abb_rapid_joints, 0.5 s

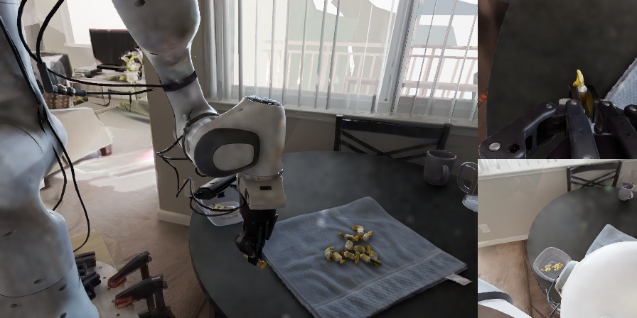R joints -27 3 15 -157 -2 160 61, 383 -81 61, -2 0 -100, 95 32 -2, 14. Camera 48 -503 531, 52 75 -41, 83 -56 2
MoveAbsJ [-26.9,3.2,14.7,-157.5,-1.5,159.9,61.5], vmax, fine, tool0;
g_MoveTo 13.5;

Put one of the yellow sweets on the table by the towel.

MoveAbsJ [-27.4,8.4,12.3,-162.5,-8.8,170.5,64.4], vmax, fine, tool0;
g_MoveTo 0.0;
